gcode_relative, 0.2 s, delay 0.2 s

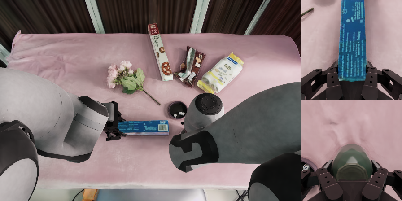R 344 -178 34, 1 0 -100, -100 -1 -1, 69. L 386 89 26, 0 -49 -87, -100 -1 0, 43. Camera 128 -33 872, 41 1 -91, -3 -100 -2

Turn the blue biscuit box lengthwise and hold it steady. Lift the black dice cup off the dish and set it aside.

T1 G91 G1 X0.0 Y0.0 Z0.0 A0.0 B0.0 C0.0 S34.8
T2 G91 G1 X0.4 Y-1.0 Z-1.4 A0.0 B0.0 C0.0 S43.0
